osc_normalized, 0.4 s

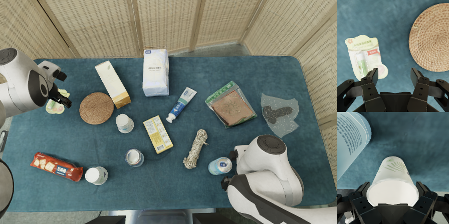R 203 -313 59, -35 -1 -94, 3 -100 0, 80. L 568 398 77, 0 0 -100, -46 -89 0, 57. Camera 230 -35 876, 33 -2 -94, -3 -100 2

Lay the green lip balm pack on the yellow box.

[0.035, 0.007, 0.184, 0.000, 0.000, 0.000, -0.88, 0.027, 0.078, -0.010, -0.012, 0.004, -0.370, -1.00]
